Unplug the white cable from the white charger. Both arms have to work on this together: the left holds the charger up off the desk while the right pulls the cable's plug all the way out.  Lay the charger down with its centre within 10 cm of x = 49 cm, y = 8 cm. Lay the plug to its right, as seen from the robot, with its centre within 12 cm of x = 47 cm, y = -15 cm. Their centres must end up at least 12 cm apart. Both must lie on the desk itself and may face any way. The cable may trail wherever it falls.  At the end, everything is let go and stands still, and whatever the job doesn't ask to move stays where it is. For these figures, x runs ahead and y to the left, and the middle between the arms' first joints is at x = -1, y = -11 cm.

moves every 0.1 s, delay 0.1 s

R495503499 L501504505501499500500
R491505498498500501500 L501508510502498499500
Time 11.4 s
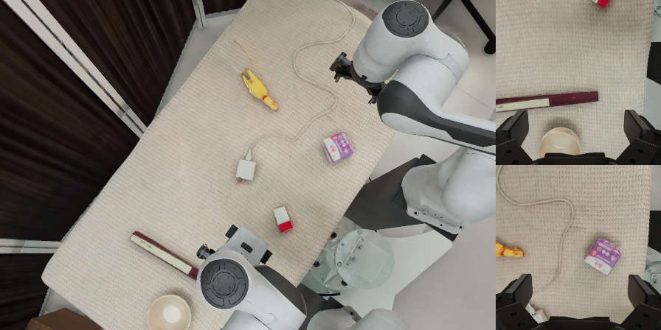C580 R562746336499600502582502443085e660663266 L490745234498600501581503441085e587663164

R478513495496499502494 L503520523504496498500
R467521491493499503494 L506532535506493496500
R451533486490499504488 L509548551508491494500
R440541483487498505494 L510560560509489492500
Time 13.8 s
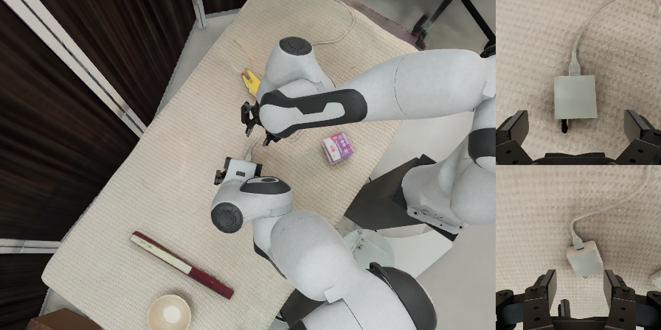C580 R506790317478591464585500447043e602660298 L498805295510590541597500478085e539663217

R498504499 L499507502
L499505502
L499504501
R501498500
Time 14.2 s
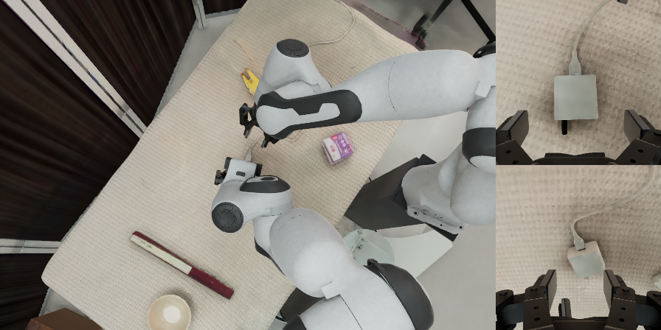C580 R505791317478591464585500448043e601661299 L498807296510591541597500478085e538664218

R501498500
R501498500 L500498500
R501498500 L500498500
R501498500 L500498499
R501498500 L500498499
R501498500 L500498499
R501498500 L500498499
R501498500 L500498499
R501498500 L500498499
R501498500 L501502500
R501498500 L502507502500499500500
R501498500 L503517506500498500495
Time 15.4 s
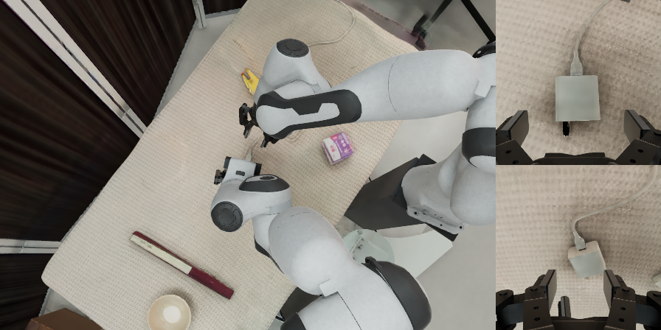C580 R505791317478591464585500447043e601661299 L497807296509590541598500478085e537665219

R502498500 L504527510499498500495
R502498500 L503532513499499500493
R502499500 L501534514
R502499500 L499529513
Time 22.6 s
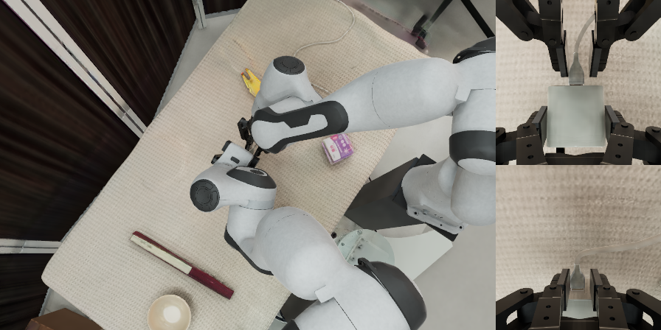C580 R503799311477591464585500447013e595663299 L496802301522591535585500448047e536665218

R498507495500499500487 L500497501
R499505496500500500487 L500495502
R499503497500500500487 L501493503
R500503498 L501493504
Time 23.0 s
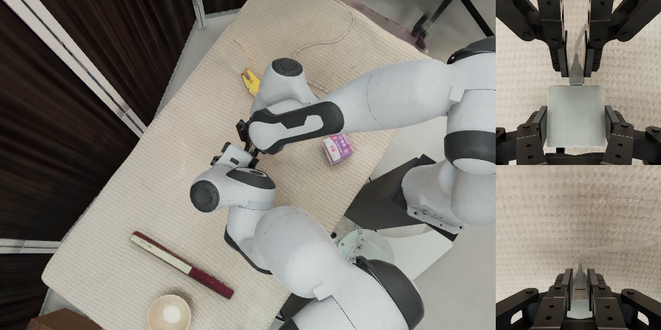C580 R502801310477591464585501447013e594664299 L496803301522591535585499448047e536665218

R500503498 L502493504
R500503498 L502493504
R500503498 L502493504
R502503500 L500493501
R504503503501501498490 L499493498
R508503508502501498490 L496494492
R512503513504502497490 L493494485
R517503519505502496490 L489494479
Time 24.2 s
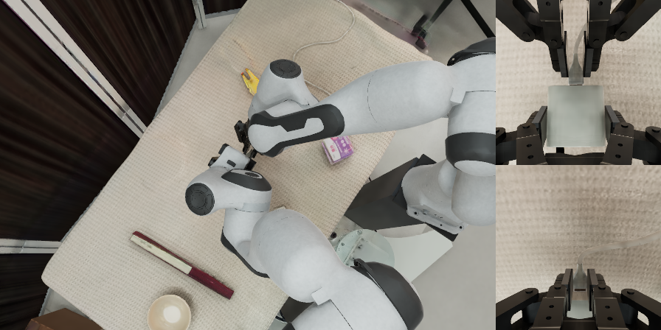C580 R501799309477591465585501447013e594664298 L495802299524590536584499446047e536664217

R535507549507503495490 L476499456
R536509551507503495490 L476501456
R537510552507503495490 L476502456499497501490
R537510552507503495490 L476503456498497502490
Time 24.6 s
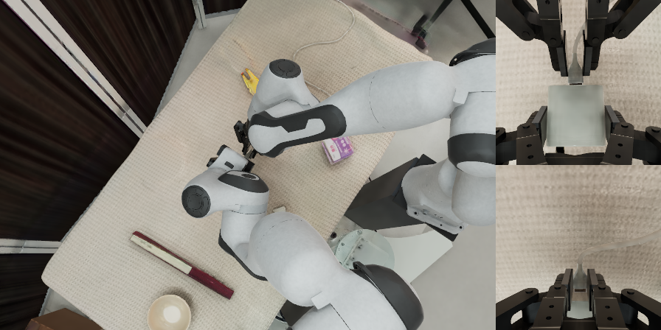C580 R501798309477591465585500447013e595664298 L494801299525590536583499445047e536664216

R537511552507503495490 L476503456498496502490
R536511552507503495490 L476503457498496502490
R536511552507503495490 L476504456498496502490
R536511552508503495490 L476504456498496502490
R536511551508503495490 L476504456498496502490
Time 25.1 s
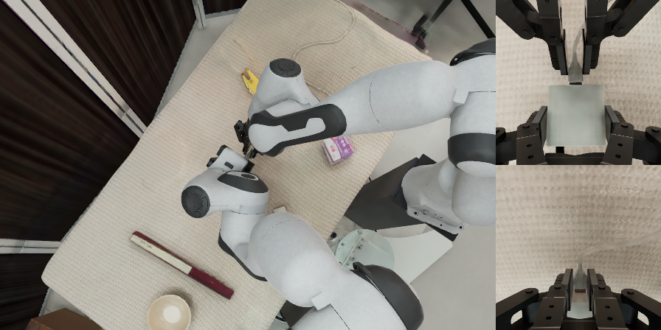C580 R502799311478591466584501446013e595664299 L493801298525590537583499445047e536663215

R533509544506503495490 L479504459498497502490
R521501524503501497490 L495507472
R509494508 L509510490497501499490
R502491498 L514511504498502499490
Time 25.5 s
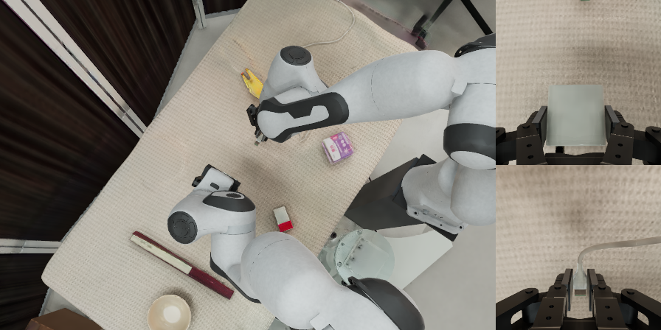C580 R510803324481594471582499443013e595664301 L486799286521590537586501448047e536662211

R499491494 L510509510
R499491494 L504507510
R500492495 L499506508
R502495497 L494506505
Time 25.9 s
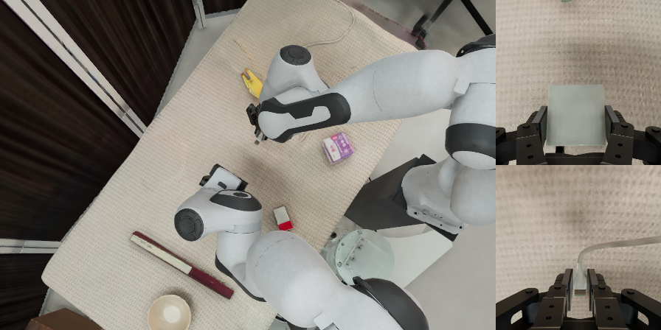C580 R509802323480594471583501445013e596663301 L490800287523591536584500446047e536662211

R503498498 L493504504
R503500498 L493502504
R502501499 L495501504
L497499502
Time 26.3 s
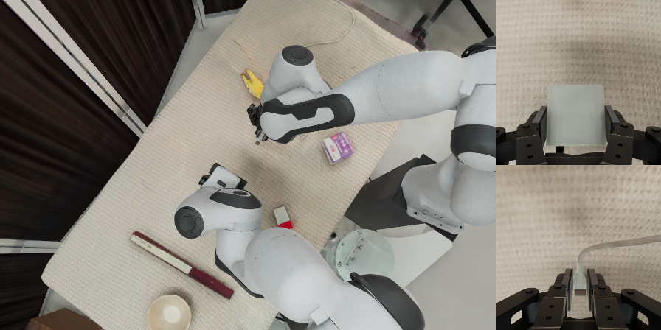C580 R510801322480594471583500444013e597663300 L488802288522591535585500447047e536662212

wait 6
R498500501
R498500501
R498500501
R498500501
R498500501 L502499500
R498503501 L498499496
R499506501 L494499492
R499512501 L484499482
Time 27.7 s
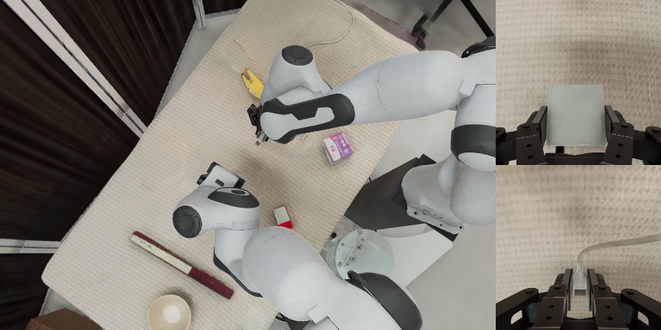C580 R510801322480594471583500444013e597663300 L487802288522591536585500448047e535663212

R499519501 L475500473
R499525501 L469501466
R498531501 L466503462
R496532502 L468503464
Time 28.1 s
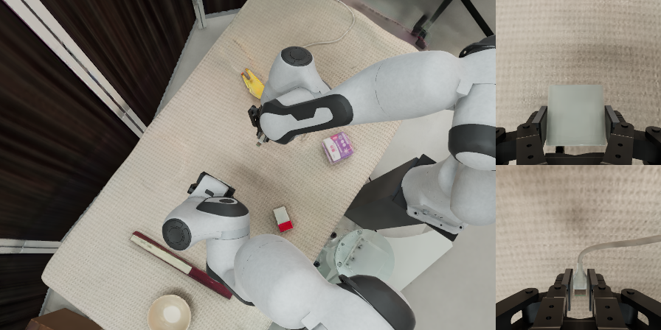C580 R511804322482594471583498444013e595664301 L479802280521590537587501450047e533663211

R494532502 L468508466499503500490
R493531502 L469513469499504500490
R492527503500500503490 L473515475499504500490
R493525503500500503490 L477526480498504499490
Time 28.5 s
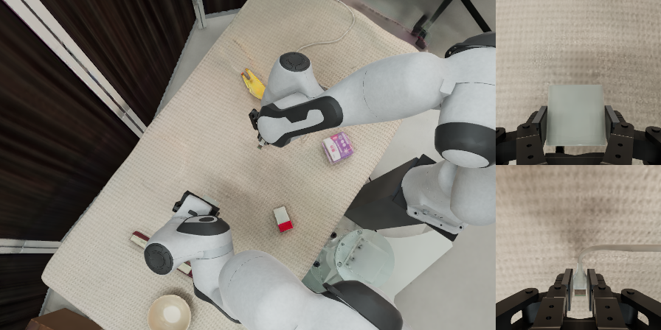C580 R512810321483594471583498444013e591666302 L470803269520590538587502451047e529664209

R493523504500500503490 L481535484498505499490
R493521504500500503490 L486539491498505499490
R493520504501500503490 L490540496498504499490
R494518503501500503490 L492533501499503500490
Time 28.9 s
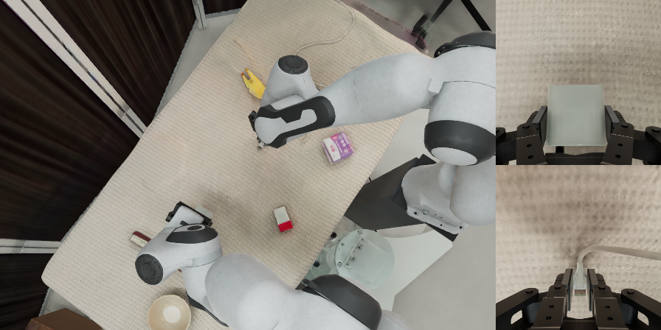C580 R512814322483594471583497445013e588668303 L467811264522591536586499449047e524667211

R494516503501500503490 L493527504
R494515502500501503490 L494519505
R494513503500501503490 L495514505
R494512503500501503490 L495509505
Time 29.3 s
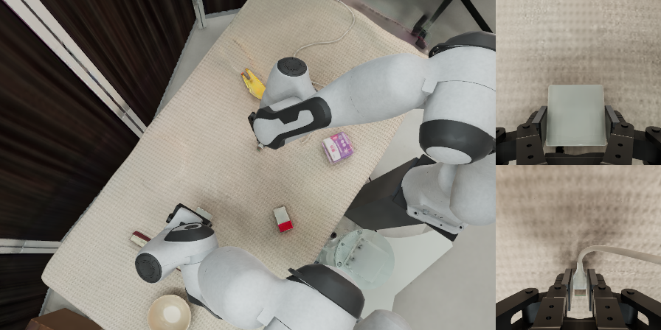C580 R511816321483594471583497445013e587669304 L466817264523591535586499449047e520670214

R495511503500500503490 L496507504
R495510503500500503534 L496506504501502501538
R495510503500500503534 L496507504501502501538
R495510503500500503534 L496507504501502501538
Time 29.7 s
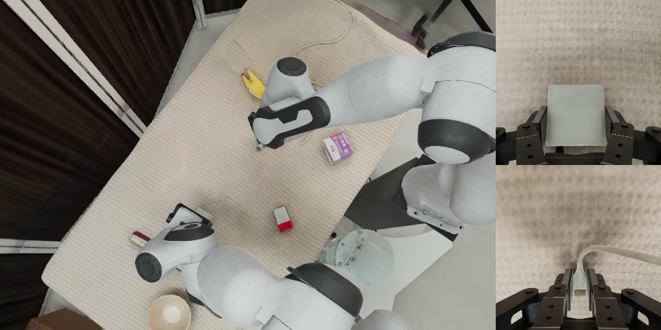C580 R511816322483594471583498445023e586670304 L466817265522591536586499448054e520670214

R496509503501500503524 L496507503501501501530
R497507502501500502512 L497506502500501500519
R498504501 L499504500500500500507
hold
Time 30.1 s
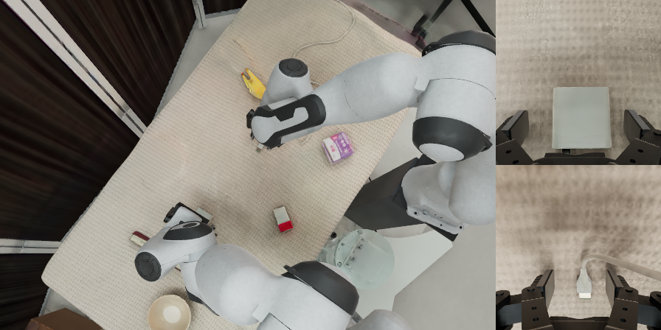C580 R510819322481594471583500445047e585671305 L465818265522591536585500447084e519671215

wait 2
L501498500
L501498500
L501498500
L501498500
R502494501 L500493498
R503489502 L499489496
R505476506 L496475492
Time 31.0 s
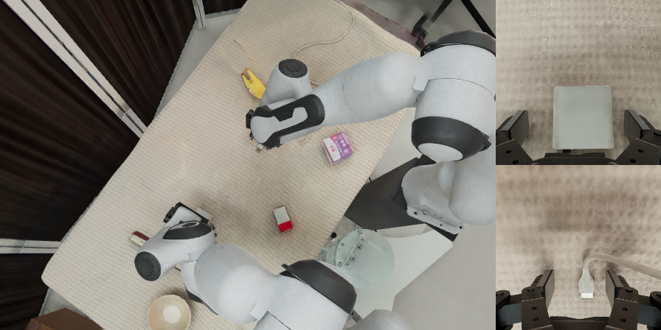C580 R510819322480594471583500445047e585670305 L465819265522591536585500448084e519671214

R508462509 L495463488
R510446510 L495449485
R514434509 L498440481
R517435505 L502442481498500498500
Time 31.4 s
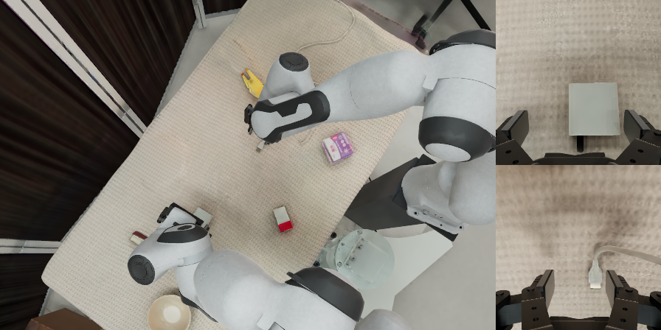C580 R508810326478593472584503445047e590667304 L460808265520590538585503448084e522667210

R520441501499501497500 L507449482497500498500
R521457498499501497500 L511463484497500498500
R521470497500500496500 L512476486497500497500
R520483497500500495500 L512488487496500497500
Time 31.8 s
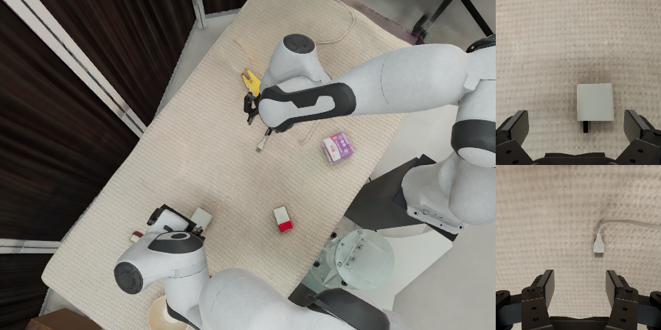C580 R508795327477593471583504445047e599662301 L459795263520590539585504448084e529663205

R519491497500500495500 L511495487496500497500
R517495497500501495500 L510499488496500497500
R517495498500501495500 L510499488496500497500
R516495498500501496500 L510499488496500497500
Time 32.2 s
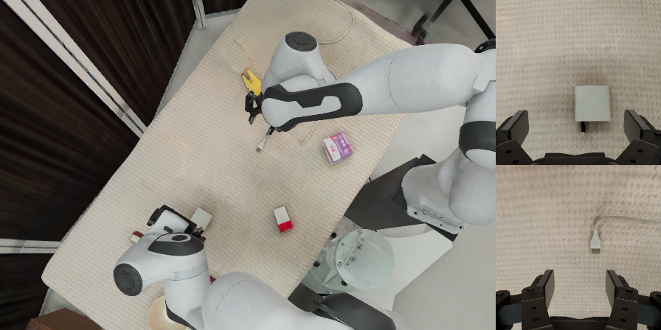C580 R509794327477593471583503445047e601661300 L459794263520590539585504448084e530662203

R516494498500500496500 L509498489496500498500
R514494498500500497500 L508498491497500498500
R510494498 L506497494
R505495498 L504497498
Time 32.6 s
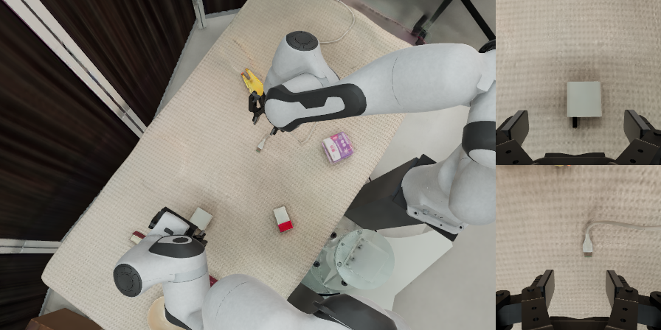C580 R512794327480594471583500445047e602660300 L461794260522590536585500448084e531661203

R502498499 L502498500
hold
R498502500 L500501502
R498503500 L500502502
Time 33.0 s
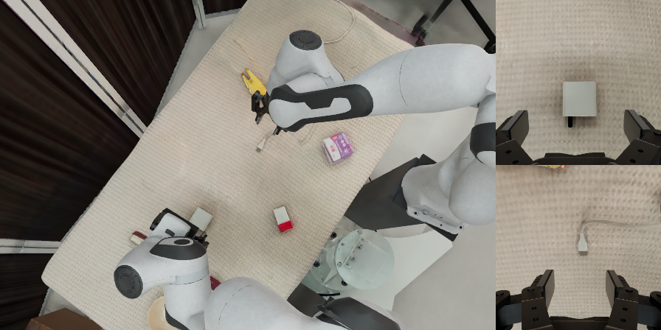C580 R513792327480594471583500444047e604660299 L462793260523590536585500448084e532661202

R498502500 L499502501
R498502500 L498502500
R498502500 L498502500
R498502500 L498502500
R498502501 L498502500
R498502501 L499502500
R498502502 L499502500
R498502501 L499502500
R498502501 L499502500
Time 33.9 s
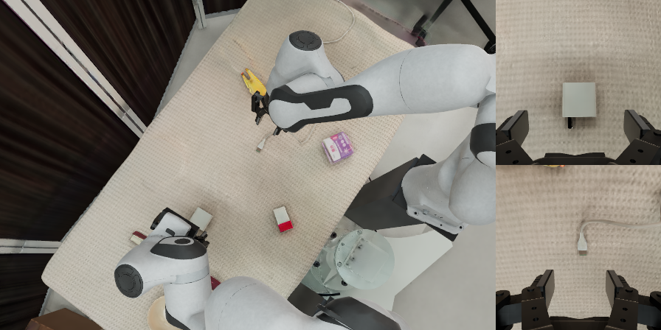C580 R513792326480594471583500445047e604660299 L462793260523590536585500448084e532661202

R498502501 L499502500
R498502501 L499502500
R498502501 L498501501
R497501501 L498501501
R497500501
R498500501
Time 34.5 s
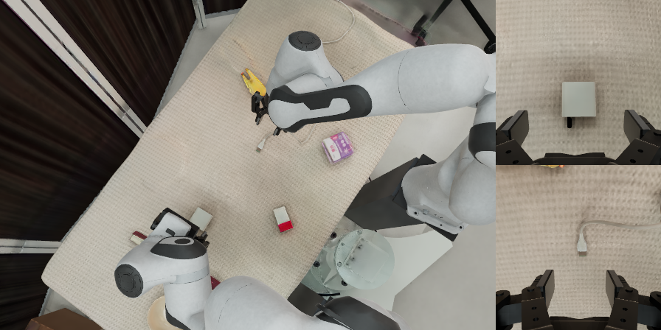C580 R513793326481594471583500445047e604660299 L462794260523591536585499448084e531661202

hold
hold
hold
hold
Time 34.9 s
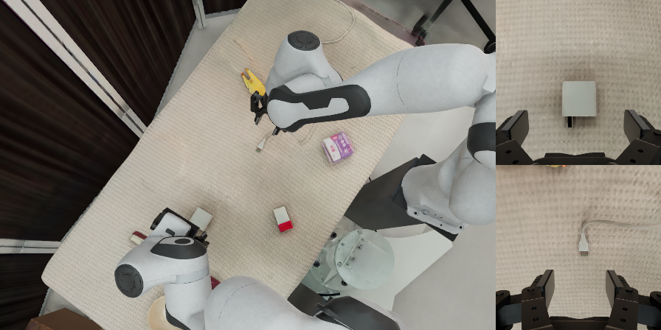C580 R513793327480594471583500445047e603660299 L462794260522591536585500448084e531661202

done
